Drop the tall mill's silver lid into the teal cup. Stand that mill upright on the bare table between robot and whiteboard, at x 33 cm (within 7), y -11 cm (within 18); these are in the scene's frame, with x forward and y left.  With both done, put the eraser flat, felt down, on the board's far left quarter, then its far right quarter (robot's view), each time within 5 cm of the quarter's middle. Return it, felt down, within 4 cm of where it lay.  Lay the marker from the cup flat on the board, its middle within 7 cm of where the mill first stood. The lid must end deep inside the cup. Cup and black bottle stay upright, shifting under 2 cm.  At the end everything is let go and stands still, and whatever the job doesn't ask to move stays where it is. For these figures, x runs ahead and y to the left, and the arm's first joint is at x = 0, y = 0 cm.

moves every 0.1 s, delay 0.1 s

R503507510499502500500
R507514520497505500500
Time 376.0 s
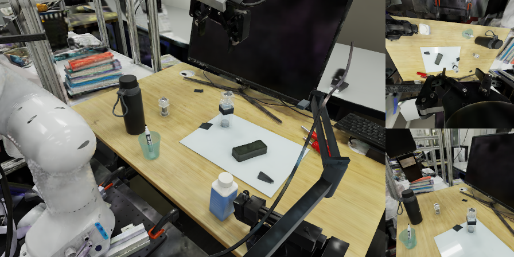C537 R515558407497596528426479564087e416496322

R513526539495509501491
R518536554493512501491
R522544564491514501487
R525547569490516502494
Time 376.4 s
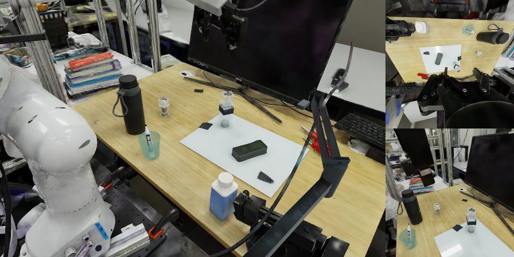C537 R517565416499597524431482571078e421494328

R528546571490516502489
R530544572490517502493
R532543572490517502489
R532543571490517501494
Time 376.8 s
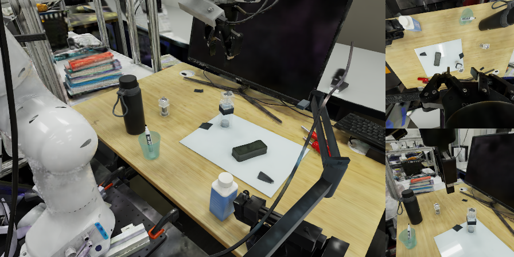C537 R521580435499599515443487582065e434491346

R533544570490516500489
R533546569490516500494
R530554562491515500492
R528562554492513500500
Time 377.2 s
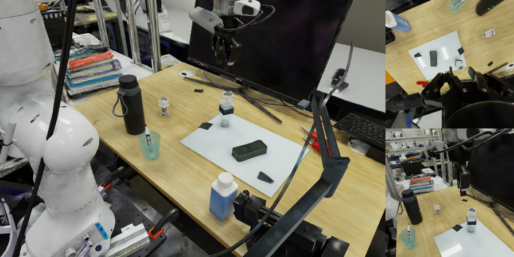C537 R527593454499600506457494590053e447495365

R523564538494509500500
R518563525496505499500
R514549515498503499500
R510535508
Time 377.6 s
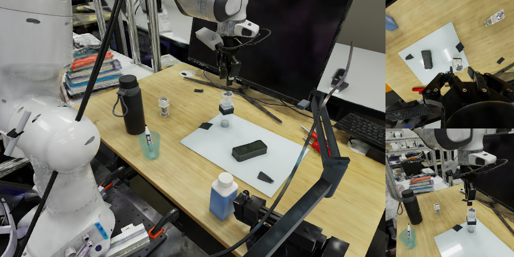C537 R531613464498600500465499594050e457503380

R507516505
R505503504
R504496504
R504494504
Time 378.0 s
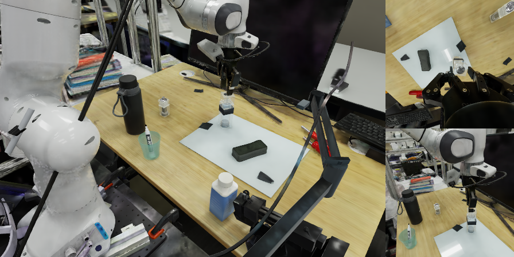C537 R533621465498600500465500594050e460506384

R503496502
hold
hold
hold
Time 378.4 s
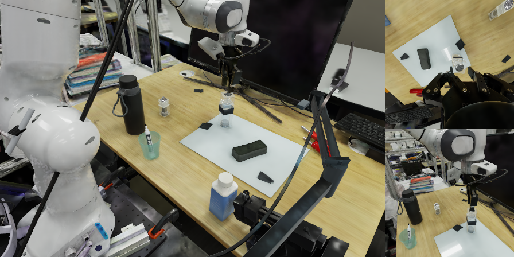C537 R534619466500600500466500594050e460506384

hold
hold
hold
hold
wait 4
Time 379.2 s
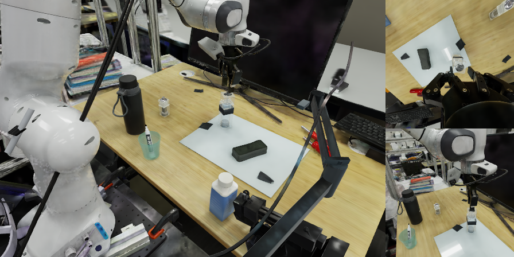C537 R534620466500600500466500594050e460506384

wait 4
R501505502500499500488
R502510504500500500488
R503514505500500500481
R504515506500500499491
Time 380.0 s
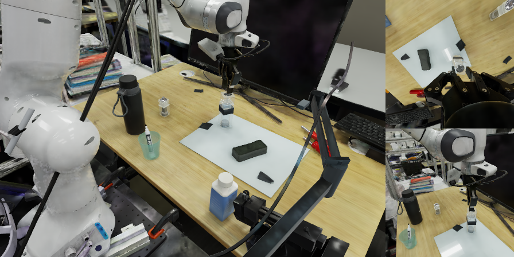C537 R533621466499600499466500594038e461506384

R505513507501500499488
R506510508
R506505508502500498494
R506502508
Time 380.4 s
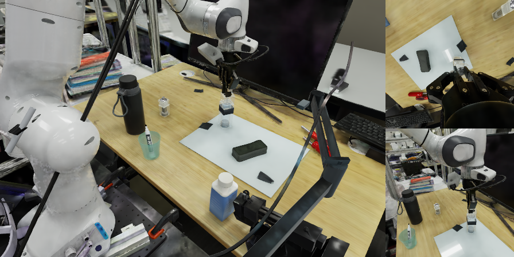C537 R533625466498600498466501594025e462508385

R506500508
R506500507
R506500506
R505500506
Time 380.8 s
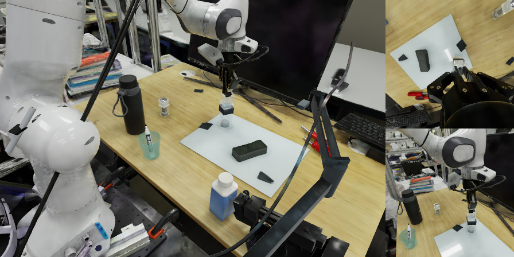C537 R533625466499600499466501594022e462508386

R504500504501500499477
R502501503500500500477
R501502501500500500480
R500502500500500500480
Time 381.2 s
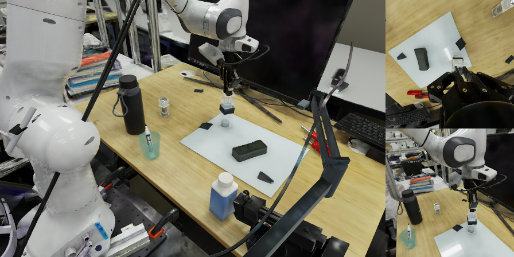C537 R534625467500600500466500594020e462508386

R500501500500500500480
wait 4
R498486499
R497471498
R477467485
R455465470
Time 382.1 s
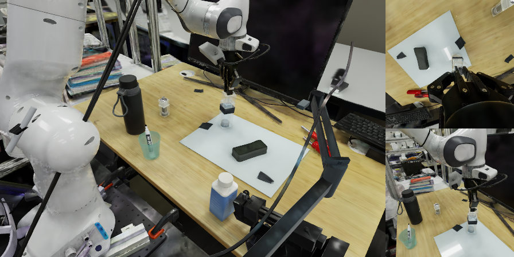C537 R535623468500600500466500594020e461507385

R431475453
R415485440
R409494434
R407500431
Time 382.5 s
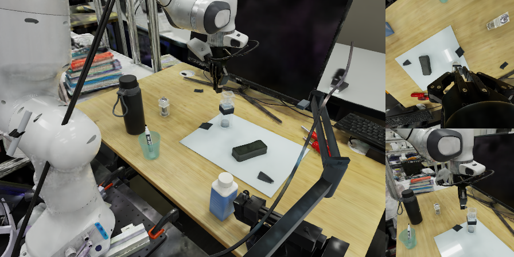C537 R521619461499600499466500594020e454501377

R408502431
R409502431
R411502432
R413502432
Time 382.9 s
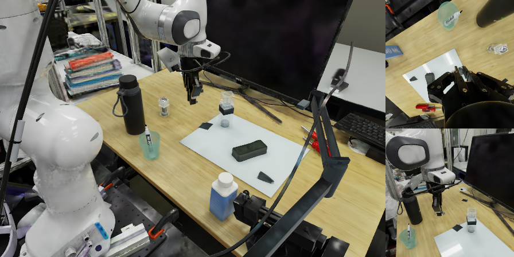C537 R497623446498600498466501594020e442494363

R415505433
R417509435502500498490
R432524445503501498490
R447539455503501499490
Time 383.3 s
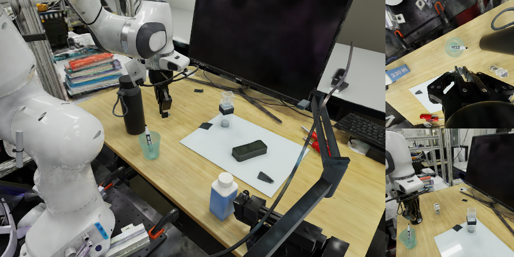C537 R473627431499600497465502594020e431491348

R468541469503501499490
R483538479
R492524489
R495513494
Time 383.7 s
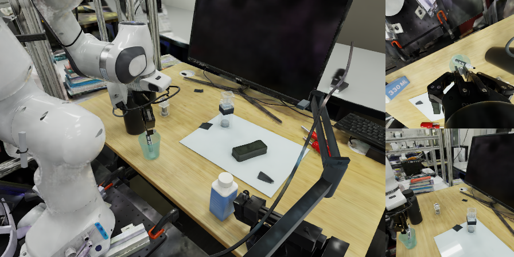C537 R464638422501600500464500593020e429491346

R497505497
R497501497
R497499497
R497499497
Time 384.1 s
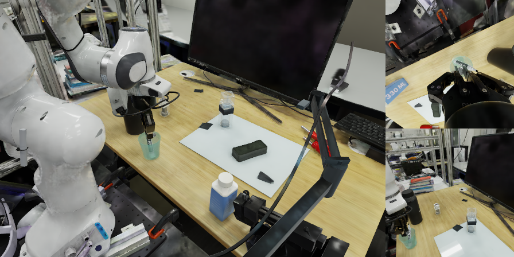C537 R463640422500600500464500593020e430491349

R497499497
R498499497
R499499497
R499498497
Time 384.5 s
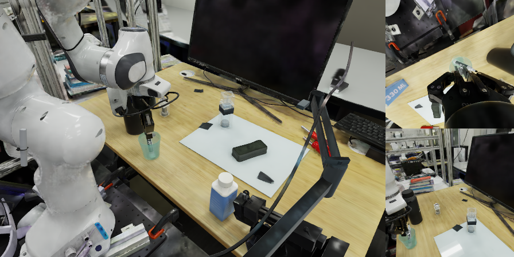C537 R463641422500600500465500594020e430491349

R500498497
R500498498
R501498498
R501498499
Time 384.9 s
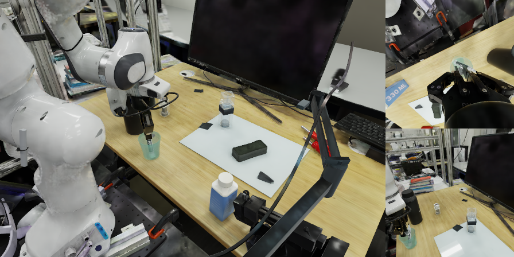C537 R462640421500600500465500594020e430491348

hold
hold
hold
hold
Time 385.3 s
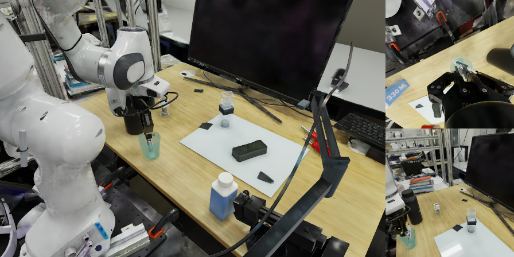C537 R463640421500600501465500594020e429491347

hold
R500501500499500500521
R500500500499500500521
R500500500499500500521
R500500500499500501513
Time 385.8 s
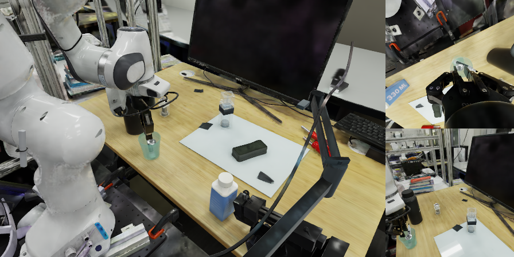C537 R463640421500600500465500594032e429491347

R500486500499501501506
R500472500
R505448504500502500500
R510428508501503500500
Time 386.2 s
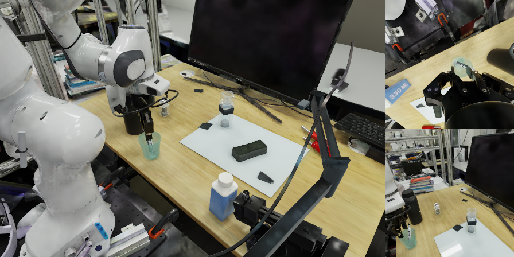C537 R463637421499600498466501594042e428491344

R527427519502504499510
R543434528502505499510
R559457537501504500514
R571478543499503501506
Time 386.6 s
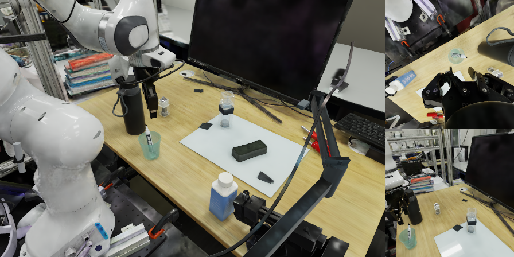C537 R469617426501600501470499595053e422493334

R578495548498502502512
R582506551496502502506
R583511554495501502511
R584511556495501502506
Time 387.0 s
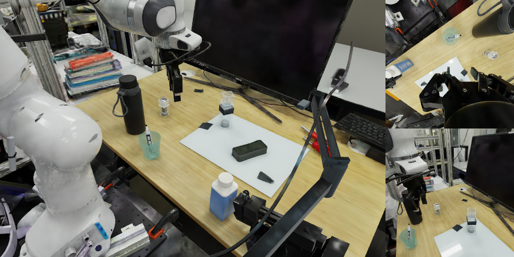C537 R489610438501600504475497597065e430491345

R584510557496500502513
R585509557496500501508
R585509556496500501513
R584509556496501501506
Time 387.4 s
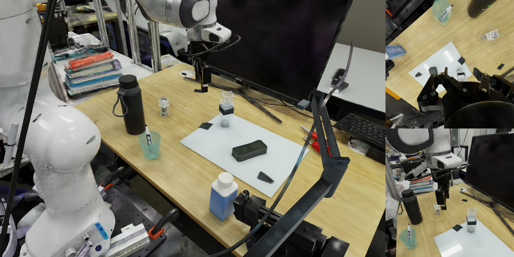C537 R511610452501600503478497597078e444494364

R572524549497500501509
R561539542
R540547530497499501500
R523548520498499502500
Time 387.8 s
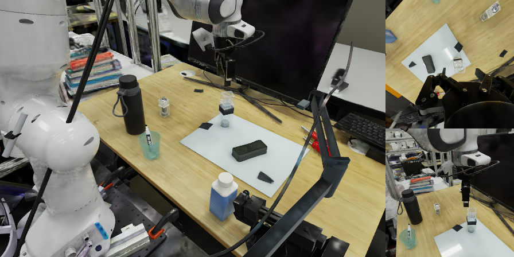C537 R530613464501600501480499598087e456501378

R513534514
R509521511
R507510509
R506506507
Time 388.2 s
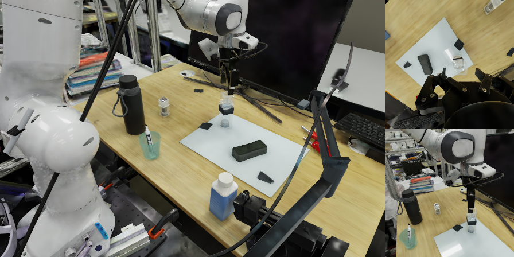C537 R533622466499600499481501598087e461507384

R506506506
R505508505
R505508504
R504508504
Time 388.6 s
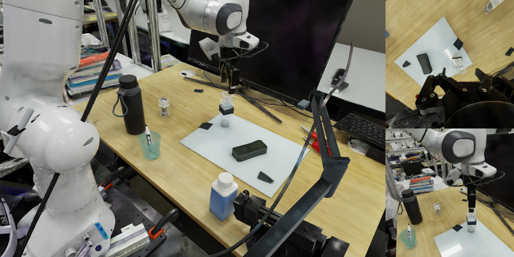C537 R534621467499600500480500598087e461507384

R502506504
R501503503
R499500502
R499498501
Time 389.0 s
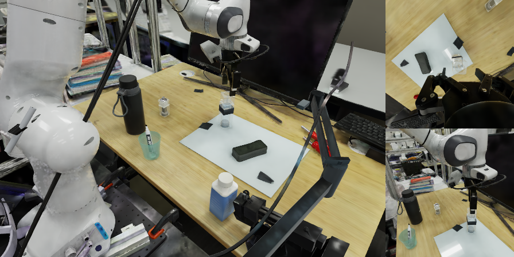C537 R535624468499600500479500598087e462508386

R499497499
R499498498
R499499498
R499499498
R498499498
R498499498
R498499498
R498499498
R498499498
R498499498
R498499498
R498499498
R498499498
R498509498500497500493
R498520499500495500493
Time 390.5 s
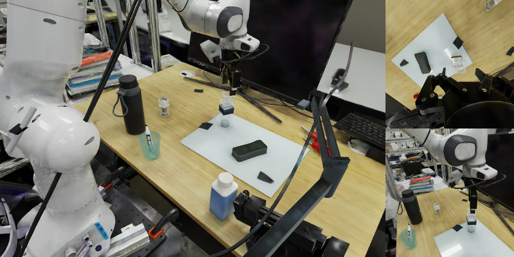C537 R535624468500600500479500598087e462508386

R498528500500494500489
R500532502500495499494
R502530505500497499493
R503527506
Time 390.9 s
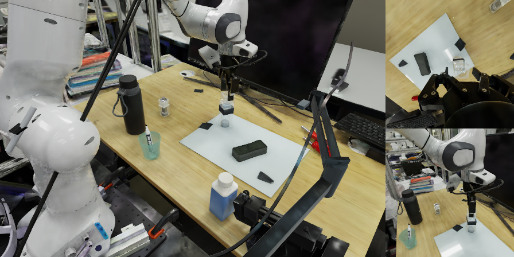C537 R533629466499600499476501597074e463509387

R504519507501498499492
R505512507501498499493
R505508507501498499460
R504506506501498499460
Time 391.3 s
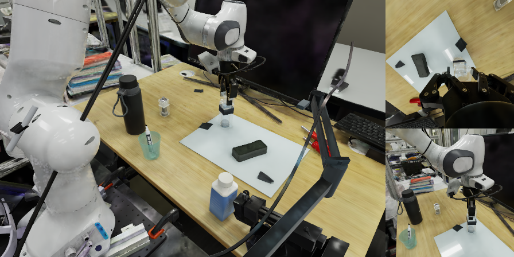C537 R533633466499600499475501597065e464510388

R504506506501498499460
R504506506501498500460
R504506505500499500460
R504506505500499500460
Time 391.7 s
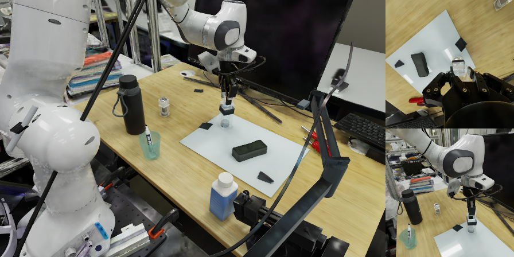C537 R533633467499600499474500597048e464510388

R504506505500500500460
R503506505
R503506504
R503506504
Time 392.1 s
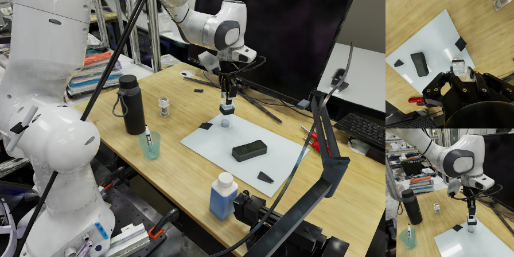C537 R533633467500600500474500597047e464510388

R503506504
R503492503
R502478502
R494467484500499500490
R485458464500498500490
R472461438499497500490
R462467418499496501490
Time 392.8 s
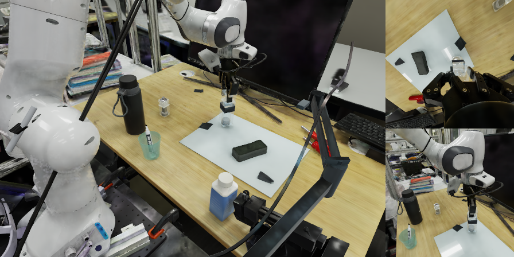C537 R533629466500600501473500596047e462508385

R456475405499495500490
R453481402500495499490
R453485402500495499490
R452486403501495498490
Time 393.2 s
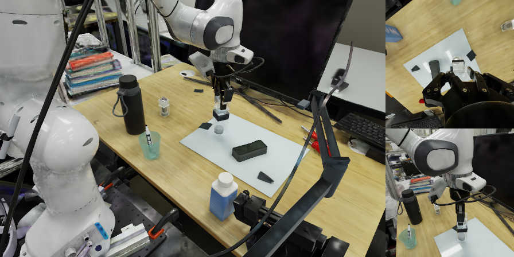C537 R524626443498600499469500595047e453498371

R453486405501495498490
R454486407501494498490
R456488411502494498490
R458491416502495497490
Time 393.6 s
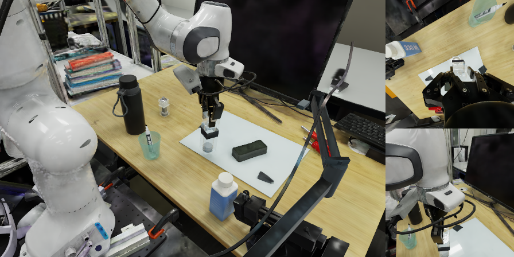C537 R512626418497600498464501593047e441492355

R467505436503496497490
R476518455503497497490
R485521474502498497490
R493520486
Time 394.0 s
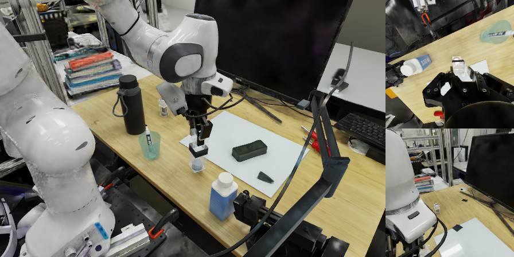C537 R503629400498600499461500592047e432491343

R499515493
R503511496
R505506496
R504504496
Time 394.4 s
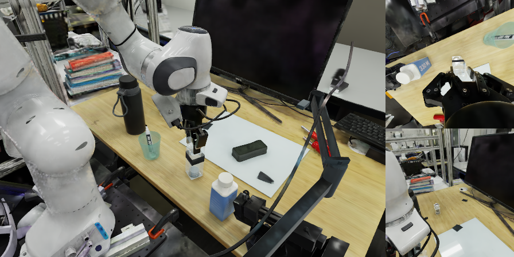C537 R501634399499600500460499592047e433491343

R504505495
R503505495
R503505495
R503505495
R503505495
R503505495
R503504495499500500540
R503504495499500500540
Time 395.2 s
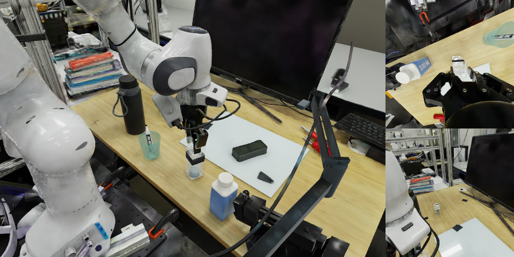C537 R501634399499600500460499592047e433491344

R503504495499500500540
R503503495499500500533
R503488495499500499525
R502472497500500499516
